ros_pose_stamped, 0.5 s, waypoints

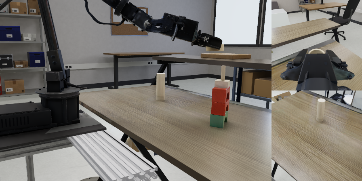R 318 -186 187, 82 -51 -26, -53 -85 0, 39. Camera -142 -599 186, 50 84 -19, 86 -51 0
pose: {position: {x: 0.3179, y: -0.1857, z: 0.1874}, orientation: {x: 0.762, y: -0.218, z: 0.587, w: 0.166}}
gripper: {position: 0.0394}

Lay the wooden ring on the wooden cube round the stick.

pose: {position: {x: 0.3106, y: -0.2156, z: 0.1564}, orientation: {x: 0.761, y: -0.248, z: 0.570, w: 0.186}}
gripper: {position: 0.0281}
